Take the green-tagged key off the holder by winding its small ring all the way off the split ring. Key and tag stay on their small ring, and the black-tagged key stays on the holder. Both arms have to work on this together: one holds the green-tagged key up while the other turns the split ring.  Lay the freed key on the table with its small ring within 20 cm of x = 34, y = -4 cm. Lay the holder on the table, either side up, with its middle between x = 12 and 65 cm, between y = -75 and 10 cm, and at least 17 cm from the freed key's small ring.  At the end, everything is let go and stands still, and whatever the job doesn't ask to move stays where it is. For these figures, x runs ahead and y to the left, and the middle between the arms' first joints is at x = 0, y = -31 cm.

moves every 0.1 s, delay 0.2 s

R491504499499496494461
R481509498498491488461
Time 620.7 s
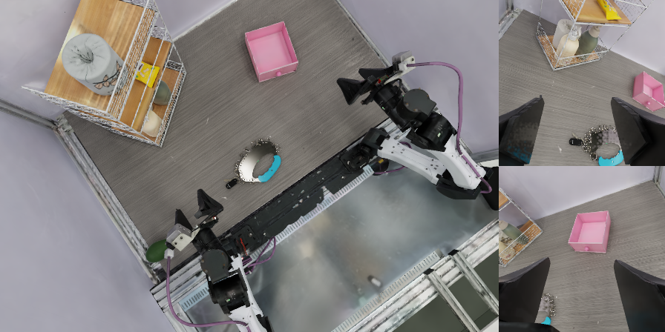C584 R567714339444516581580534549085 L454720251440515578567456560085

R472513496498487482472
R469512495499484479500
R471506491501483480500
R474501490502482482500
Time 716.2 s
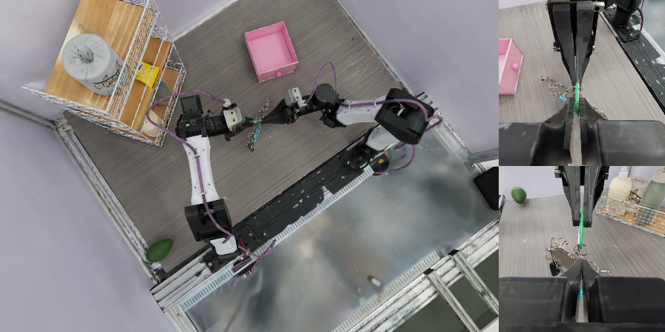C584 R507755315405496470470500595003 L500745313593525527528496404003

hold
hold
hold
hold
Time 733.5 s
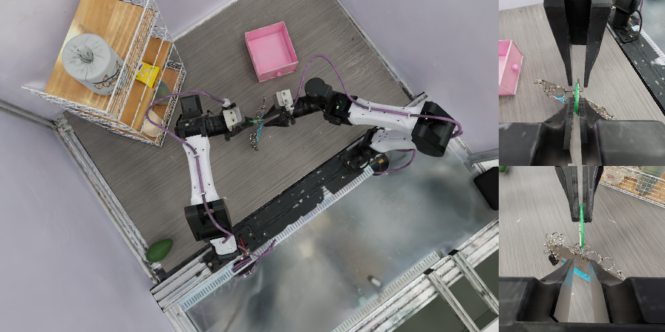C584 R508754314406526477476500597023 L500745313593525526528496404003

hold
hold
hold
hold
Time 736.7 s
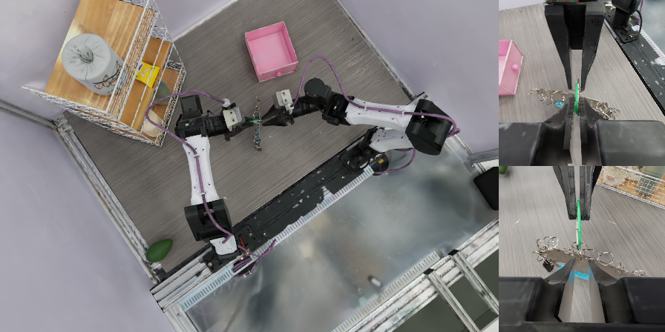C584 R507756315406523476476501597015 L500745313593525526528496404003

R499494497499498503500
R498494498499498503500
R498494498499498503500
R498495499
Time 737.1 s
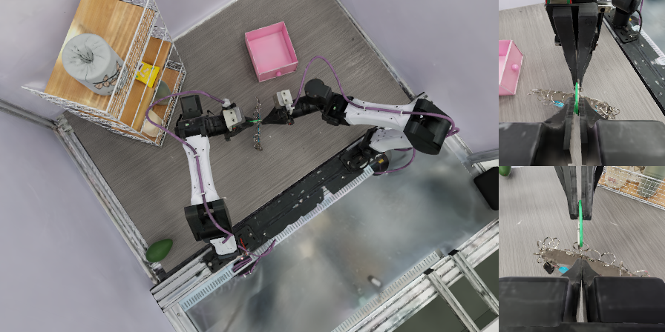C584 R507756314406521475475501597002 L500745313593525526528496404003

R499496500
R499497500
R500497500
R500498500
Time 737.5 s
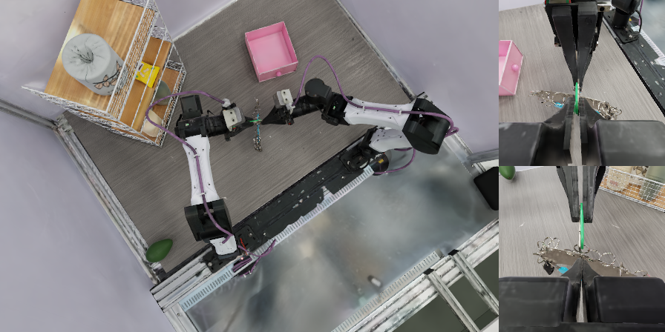C584 R507756314406520474474502596002 L500745313593525526528496404003

hold
hold
hold
hold
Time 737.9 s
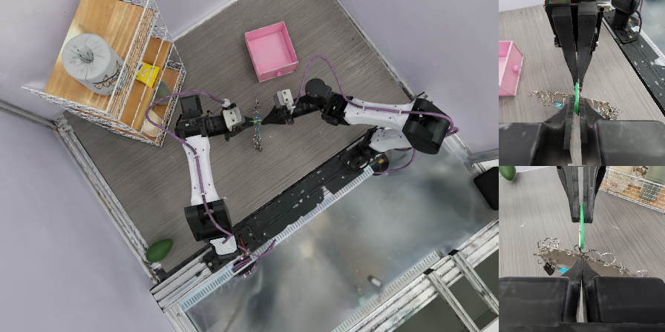C584 R507755314406519473473502596002 L500744313593525526528496404003

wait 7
L501503499
L502505497499500501498
L503506496
R499498501 L504507494
R499497501 L506508494
R499497501 L507510494497500501498
R499498501 L509511496497500501498
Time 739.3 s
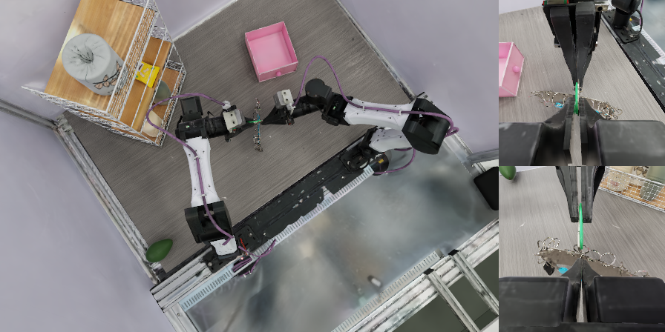C584 R507756314406519473473502596002 L501745312593524527528498404003

R499497501 L510512497496500501498
R499496501 L510511497496500501498
R498495501 L509510498495500502498
R499497501 L505505500497500502498
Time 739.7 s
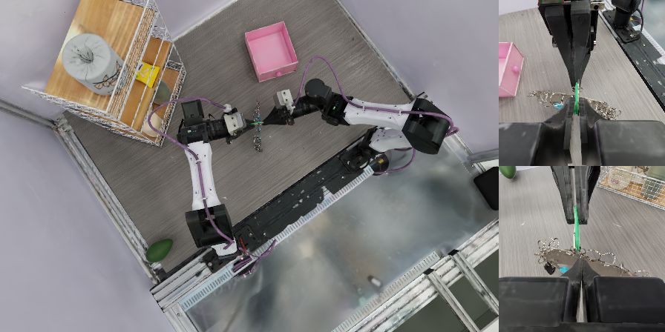C584 R507756314406520473473502596002 L502746311593524528529499404003

L502502500
L501501500
hold
hold
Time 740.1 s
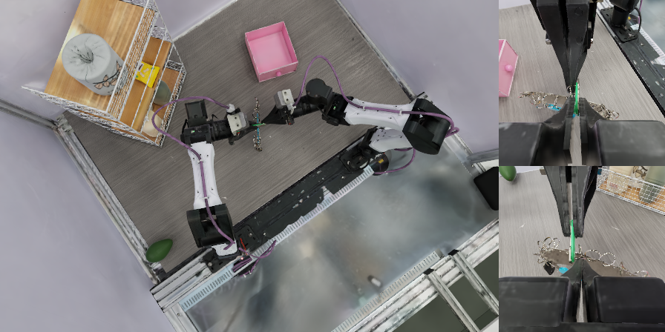C584 R507755314405519473473501596002 L503748311593525527528497404003

hold
hold
hold
hold
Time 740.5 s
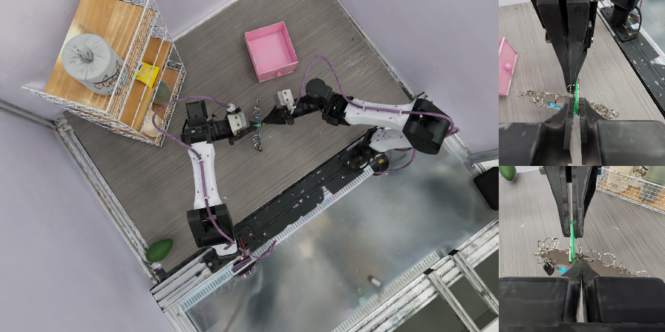C584 R507755314405519473473501596002 L503748311593526527528496404003

hold
R499498501
R499498501
R499498501 L501499498
R499498500 L502499495
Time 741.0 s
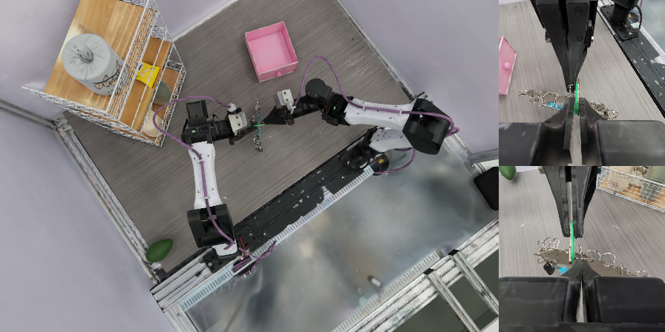C584 R507756314406519473473502596002 L503749311593526526529496404003

L503499493
L503500493
L503503492
L503505492
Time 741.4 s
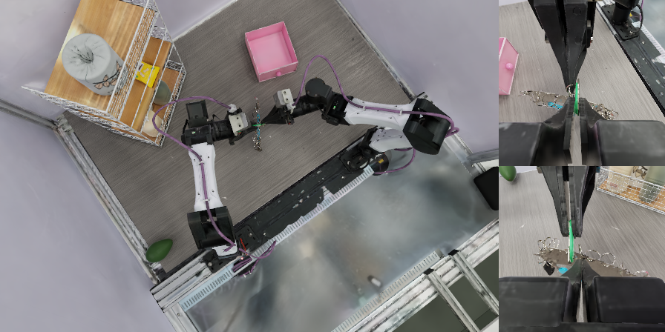C584 R507755314405519473473502596002 L503747310592527527529498404003

L503505491498501497498
L502503491498501497498
L500502491497501497497
L499502491497501497497
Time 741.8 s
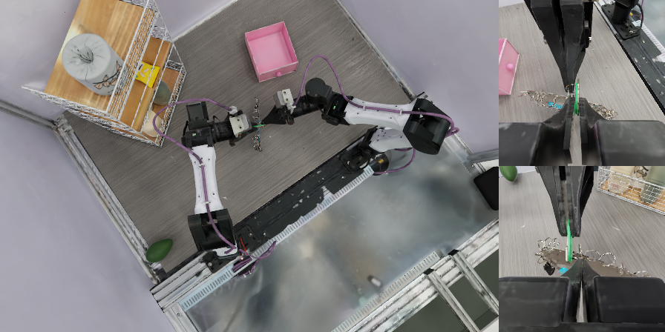C584 R507755314406519473472502596002 L504747310592527528529499404003

L498502491497500497497
R500502501 L497501491497500497497
L496501491496500497497
L495501490496500497497
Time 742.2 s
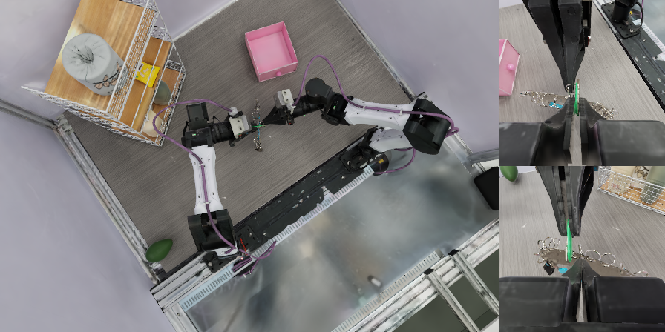C584 R507755313406519472472502596002 L503747309592528528528501404003

L495501490496500497497
R500502502 L495501490495500496497
R500502502 L494502490495500496497
R500502502 L494503490494500496497
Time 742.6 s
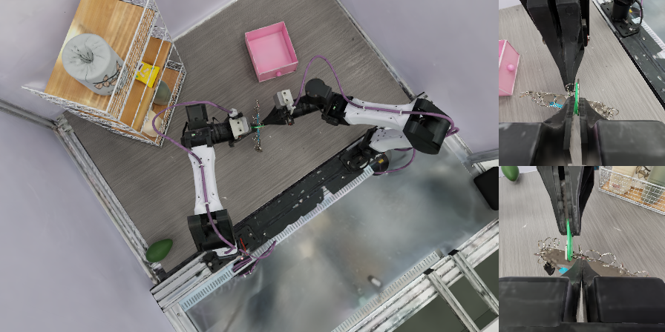C584 R507755313406519472472502596002 L503747309592528527528502404003

R500502502 L494505490493500495497
R501502502 L495507491492499495497
R501503501 L495509492492499495497
R501503501 L495511492492499495497
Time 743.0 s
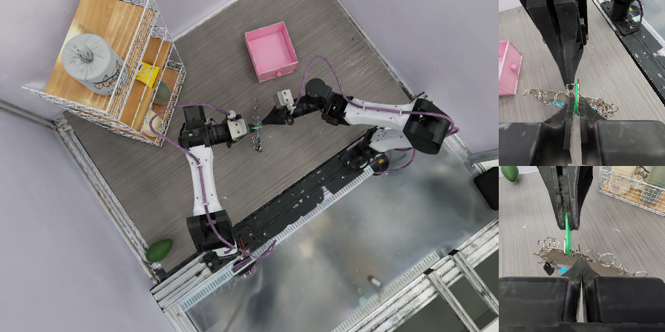C584 R507754313406518472472501596002 L502746308592528527527505404003

R501503501 L495512492492499495497
R501503501 L494513491491499495497
R501503501 L496513491491499495497
R501502501 L496513492490499495497
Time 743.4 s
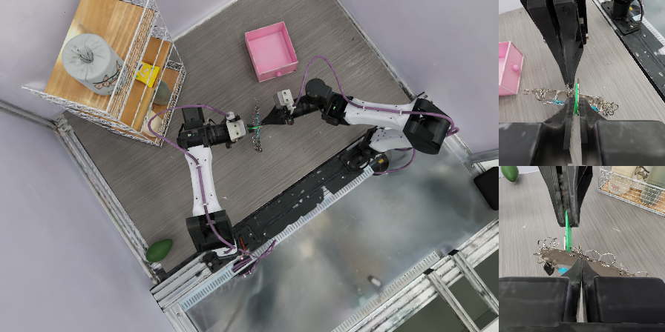C584 R507754313406518472472501596002 L501746308592528528527507404003

R500502502 L497513492490499495497
R500502501 L497513492489499494497
R500501501 L498513492489499494497
L498513492489499494497
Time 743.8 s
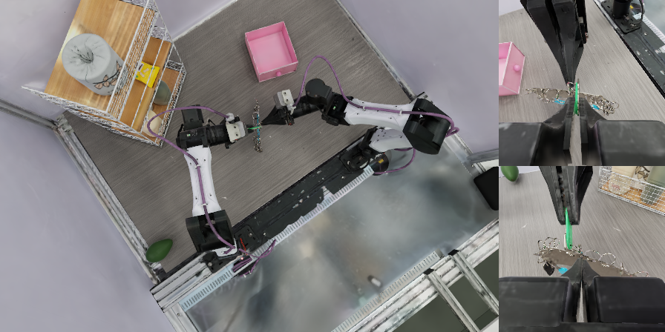C584 R507755313406518472472501596002 L500746307592528528526508404003

L498511492489499495497
L498510493491499498497
R499499502 L500500500500500500497
R499498502 L500500500500500500498
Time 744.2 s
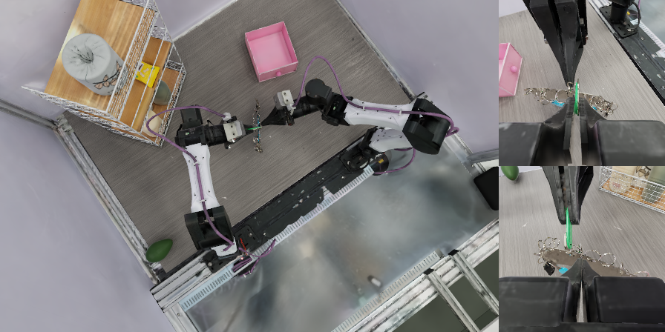C584 R507755313406519472472502596002 L500747307593523527527504404003

R499498502
R499498502
R499498502
R499498502
R499498502
R499498502
R499498502
R499498502
R499498502
R499498502
R499498502
R499498502
R499498502
R499498502
R499498502
R499498502
R499498502 L499501500496500500497
R499498502 L498502499493499500497
R499498502 L497503499493499500497
L496504497494499501497
L496505496495499501497
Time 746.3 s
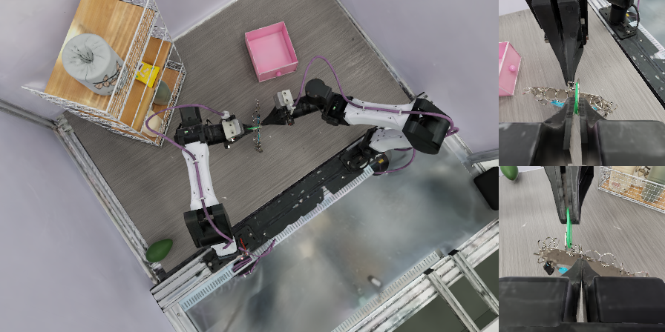C584 R507755313406519472472502596002 L500747308594523526527502404003

L495506496495499501497
L495508496496500501497
L495509497496500501497
L495510496496500501497
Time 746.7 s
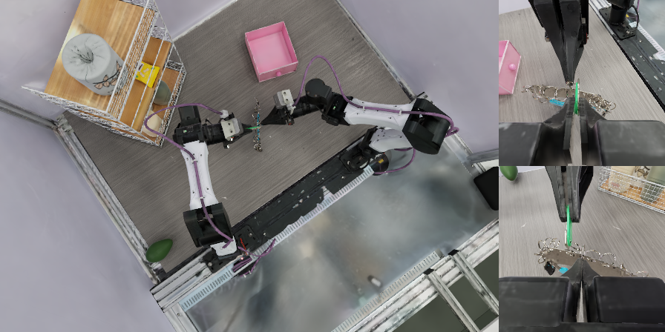C584 R507755313406519473472502596002 L499747308594523527527501404003

L495511496496499501497
L495510496496499502497
R500499497 L496509497496499502497
R500499497 L498509497496500502497
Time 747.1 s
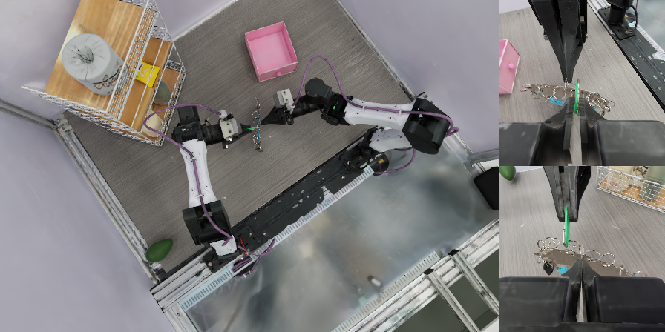C584 R507755314406519474473502596002 L498747308594522526527500404003

R500499497 L498509497496500502497
R500499497 L498509497496500502497
R500499497 L498508498496500502497
R500498497 L500500500500500500497
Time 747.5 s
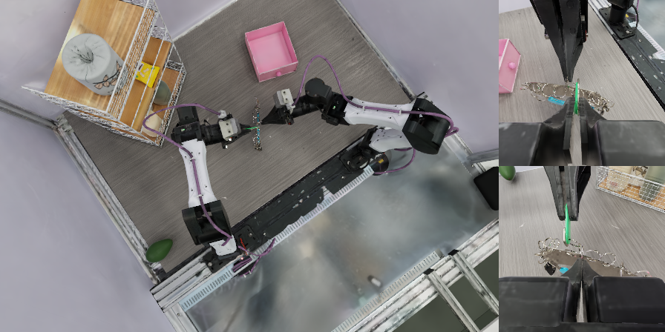C584 R507755314406520474474502596002 L498747308594522527527500404003

R500498497
R500498498
R500498498
R500498498
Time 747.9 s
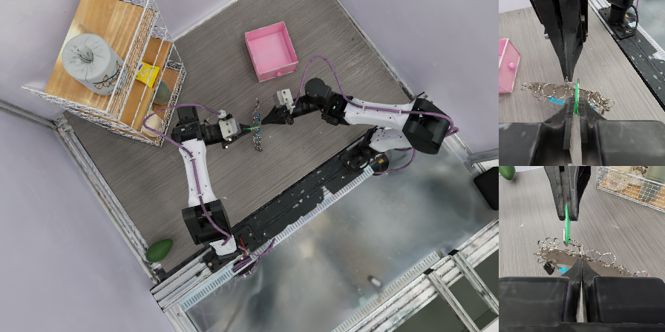C584 R507756314406520474474502596002 L498747308594522526527500404003

R500498498
R500498498
R500498498
R500498498
R500499498
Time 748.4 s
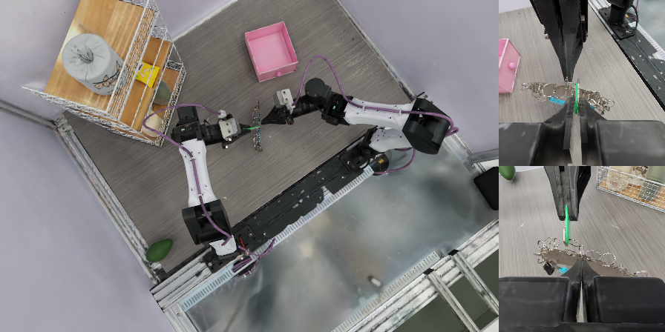C584 R507755314406519473473502596002 L498747308594522526527500404003

R500499498
R500499498
R500499498
R500499498
R500499498
R500499498
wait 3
R500500499500499503498 L498502501499500502497
R500500499500499506498 L497504503497500503497
R500501499499499508498 L496506503497500503497
R501503500498500509498 L495509504498500503497
R502506500496501508498 L495513504498500503497
R503505501495501509498 L495514505499500503497
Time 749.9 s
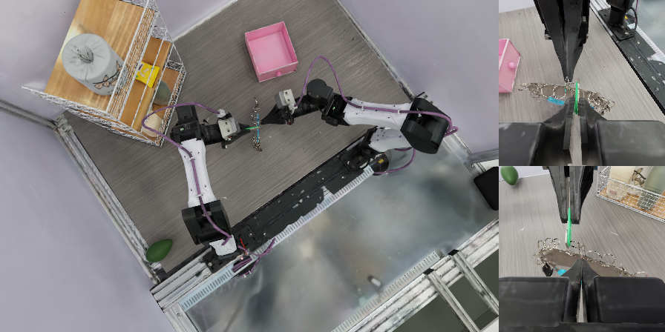C584 R506754313405514472472499596002 L498747308594522527528498404003

R503503501495501509498 L494514505500500503497
R503501501496501510498 L494514506501500504497
R503500501496500510498 L494515506502500504497
R503500501496501511498 L495516505502501504497
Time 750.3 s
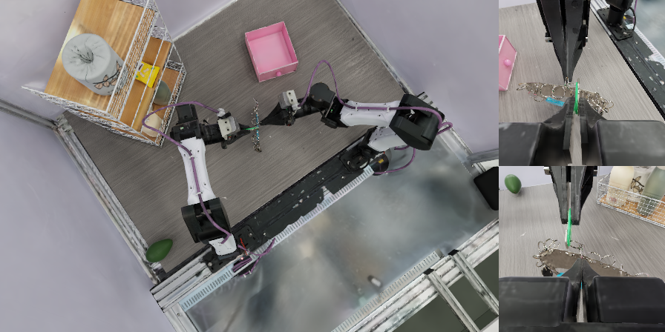C584 R506755313404506472472500596002 L498748308594522526528495404003

R503499501497500508498 L496516505502501504497
R504499501497501505498 L496516505502501504497
R504497500498501503498 L496514505501501504497
R504497500 L496513505501500504497
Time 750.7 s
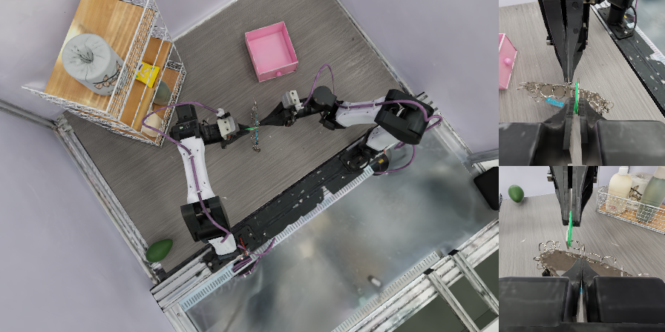C584 R506756313404498472472500596002 L497749308594522526528495404003

R504499500 L496514504501500504497
R504499500 L496514504501500505497
R503500501 L496514505501501505497
R502500501 L496513504501501505497
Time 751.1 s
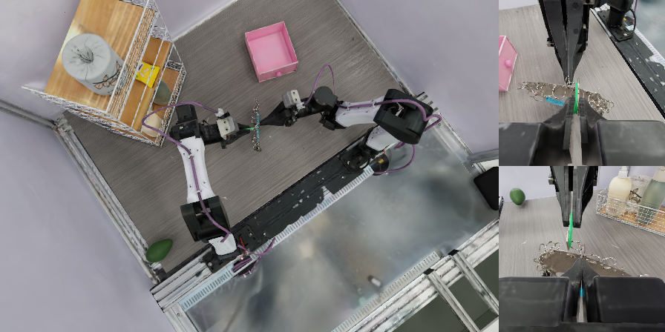C584 R506755313404496471471500596002 L497748308594521526528495404004

L496513504501500505497
R500498502 L496512504501500505497
R500498502 L496511504501500505497
L498510503501501504497
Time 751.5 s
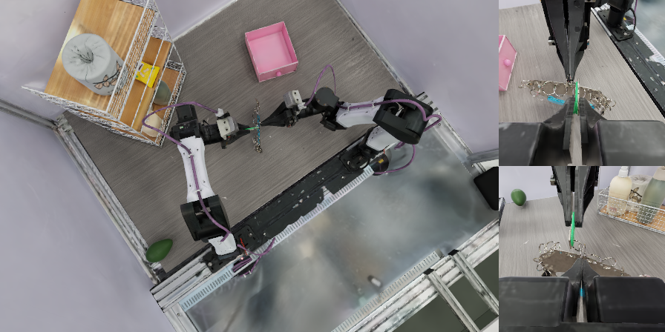C584 R507756313404495472472502596002 L497749308594520526528495404004

R499505501 L501504503
R499508502499501496498 L502502502
R499508502499501496498
R499507502499501496498
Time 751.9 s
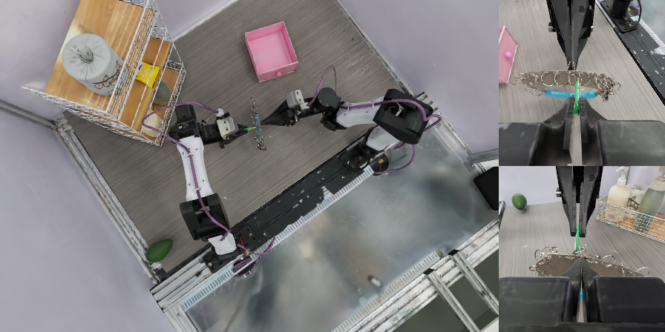C584 R507753313405492471471499596002 L496752309593525527528496404004

R499507502499501497498 L500498501
R499505501 L500497501
R500503501 L500496501
R500503501 L501496501
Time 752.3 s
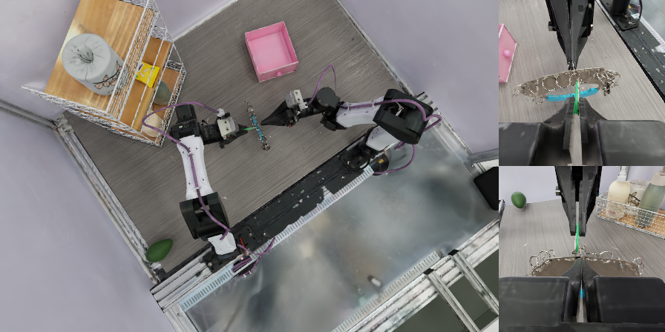C584 R507755313404493472472500596002 L496753309593526526528497404004

L501496501
L501496501
L501496501
L501496501
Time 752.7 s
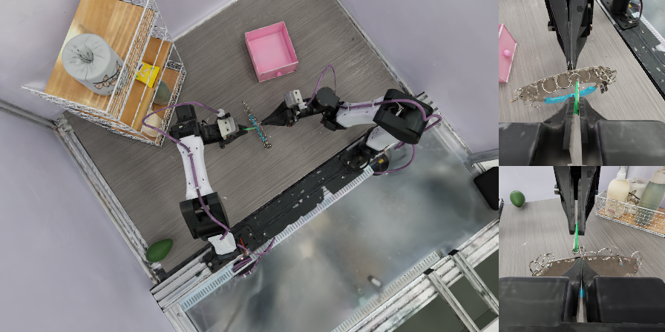C584 R507755314404494472472500596002 L496753309593526526528497404004

L501496501
L501496501
L501496501
L501496501
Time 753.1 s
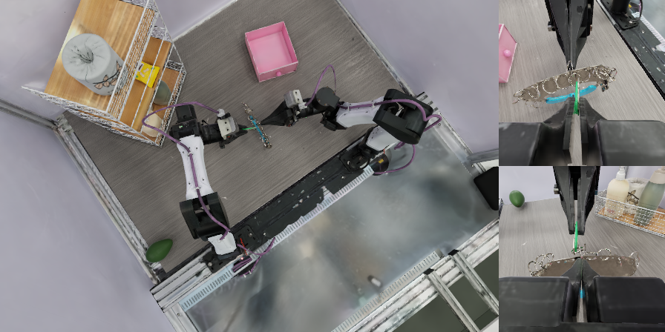C584 R507755314404494473473500596002 L496753309593526526528497404004

L501497501
L501497501
R500501498 L501498500
L501498500
L501498500
L501498500
L498498501
L496497502
L495495503
L494496504
R500500498500499499524 L494496503
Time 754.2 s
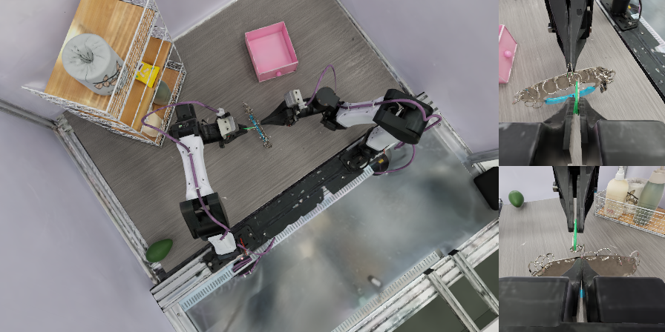C584 R507755314404494473473500596002 L496752309593526526528497404004

R500501499500499499524 L495495503
R501501499500499499522 L496492503
R503503499 L497491502
R504501497501499492500 L499488503
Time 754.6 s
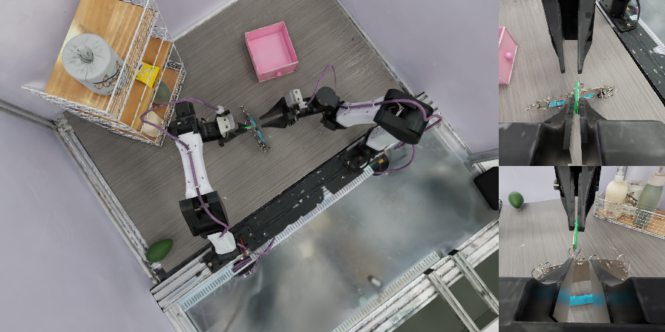C584 R507754314404493473473500596024 L495750309593526525527496404003

R505498496502499486500 L501486504
R504498497504499481500 L503485504
R502505498503500478500 L504485504
R502523497500500476500 L505487503
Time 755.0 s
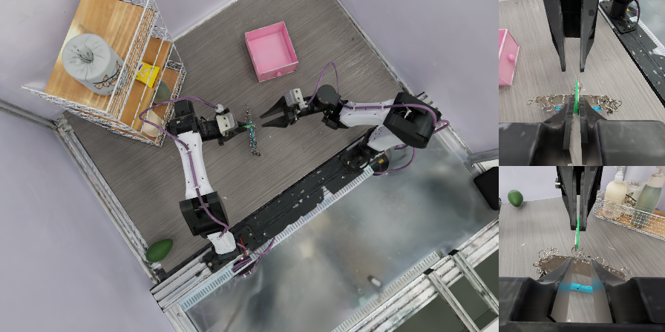C584 R507752314404496473473498596026 L495749310593526525527496404004

R504536496499501472500 L506486504504500500497
R505534496500501471500 L507486505505500500497
R505524496502501471500 L506485505505500500497
R505516496504500472500 L506485504506500500497
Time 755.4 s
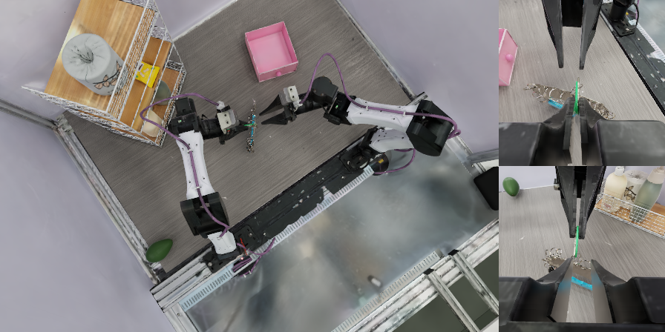C584 R506748315404512473473497596026 L496748311593526525528492404003

R507518496504500471500 L506485502506500501497
R509523496504501470500 L505485502507499501497
R510528496502501475500 L503485501507499501497
R510532496500500480500 L502487499506500500497
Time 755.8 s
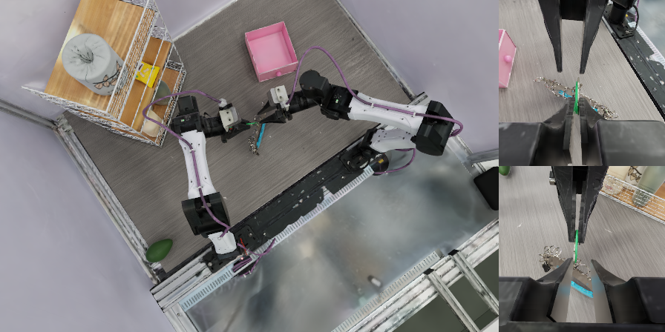C584 R504745315408531476473496596026 L498748312593526525528491404003

R511532496498500485500 L501490499505500500497
R508525496498500489500 L501492499505500500497
R504518496498499493500 L501492499504500500497
R502515496498499494500 L501492499504500500497
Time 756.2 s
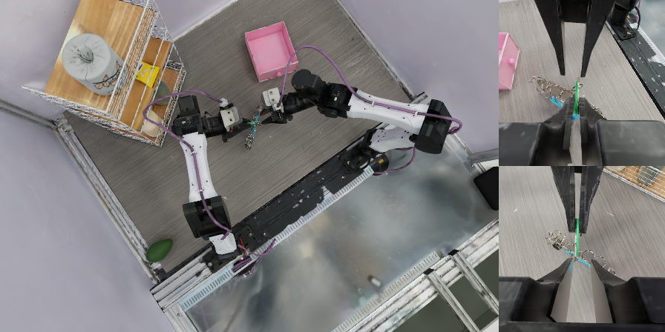C584 R506748315413544478474497597026 L498746312593526526528493404003

R501512496498499495500 L501493499504500500497
R501508497499499497500 L501495499
R500502498
hold
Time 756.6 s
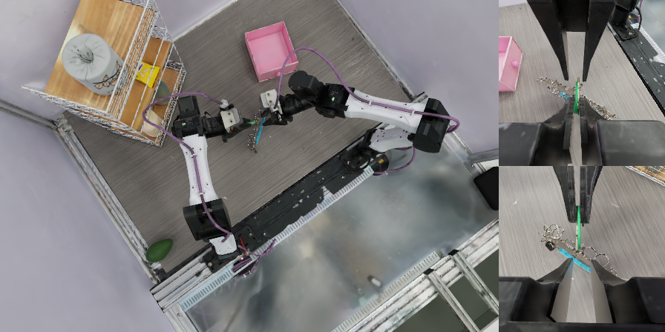C584 R507752314416549477474500597026 L498744312593526527529497404003

R499498500
R499498500
R500498500
R500498500
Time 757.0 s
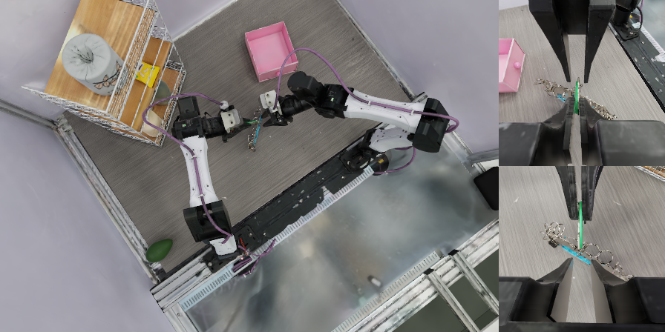C584 R507753314416549477473500596026 L498744312593526527529498404003

R500498500
R500498500
R500498500
R500498500
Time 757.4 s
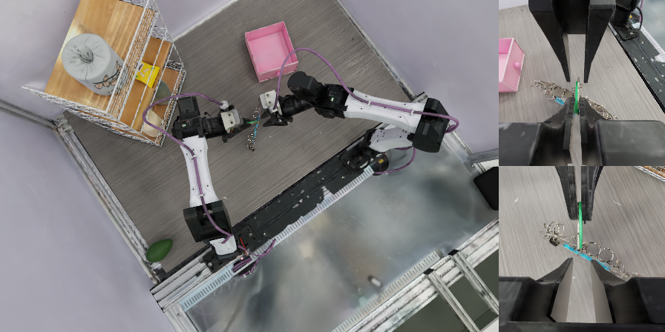C584 R507753314416549477473500596026 L498744312593526527529498404003

hold
hold
R500498500
hold
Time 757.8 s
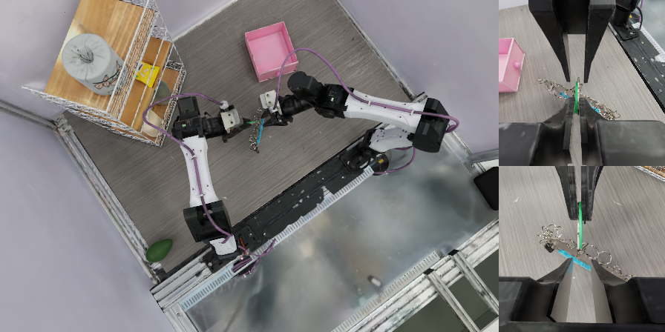C584 R507753314416549477473500596026 L498744312593526527529498404003

hold
hold
hold
hold
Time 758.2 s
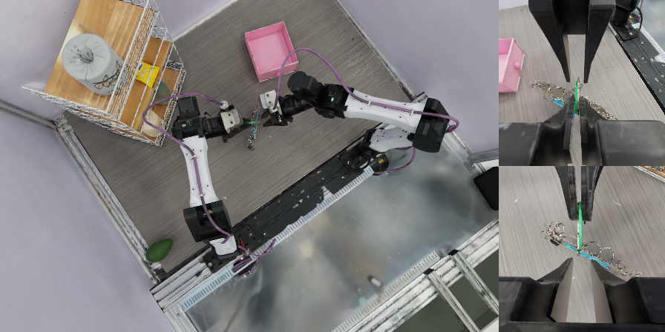C584 R507753314416549477473500596026 L499744312593526527529498404003

hold
hold
hold
hold
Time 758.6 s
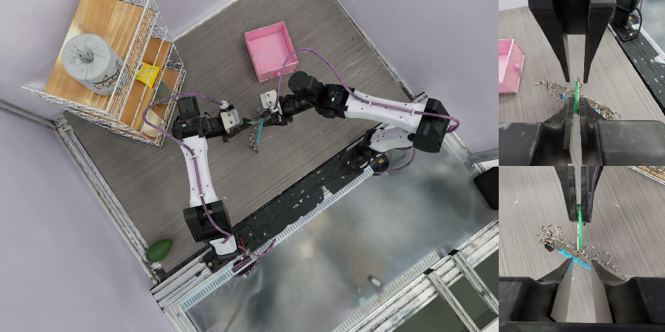C584 R507752314416548477473500596026 L499744312593526527528498404003

hold
hold
hold
hold
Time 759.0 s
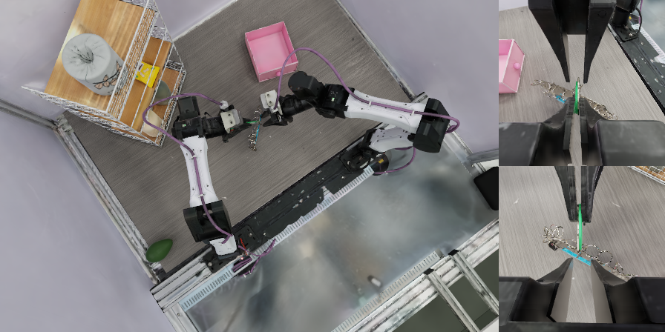C584 R507752314416548477473500596026 L499744312593526527528498404003

hold
hold
hold
hold
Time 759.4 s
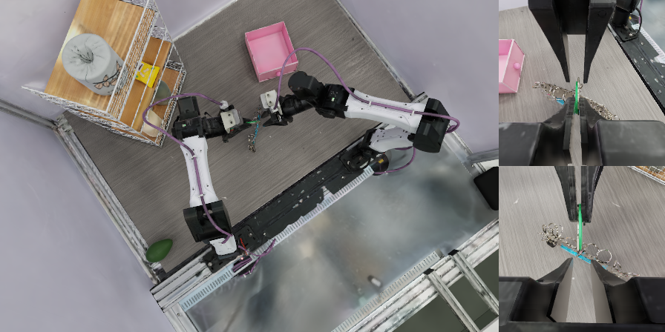C584 R507752314416548477473500596026 L499744312593526527528498404003

hold
hold
hold
hold
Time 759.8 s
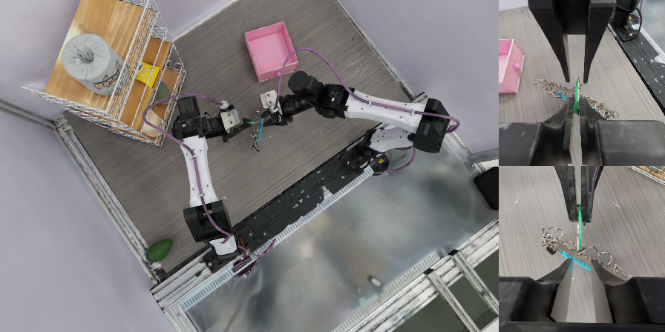C584 R507752314416548477473500596026 L499744312593526527528498404003

hold
hold
hold
hold
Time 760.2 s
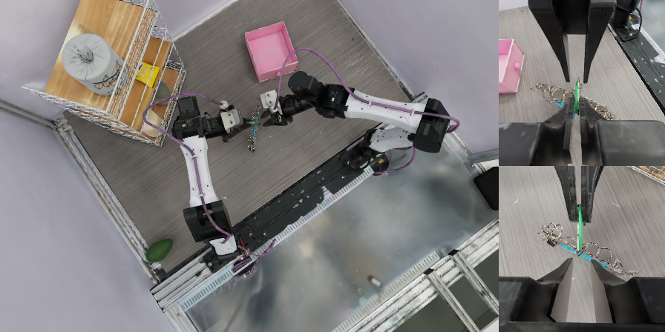C584 R507752314416548477473500596026 L499744312593526527528498404003

hold
hold
hold
hold
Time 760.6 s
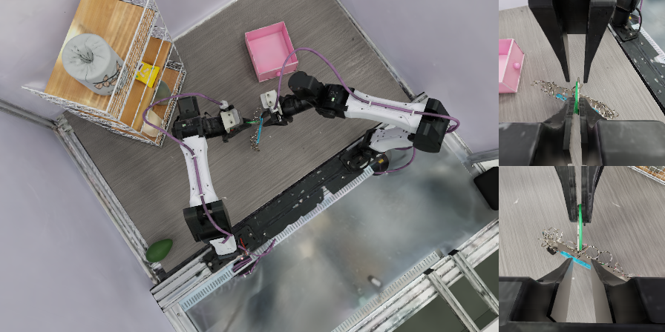C584 R507752314416548477473500596026 L499744312593526527528497404003

hold
hold
hold
hold
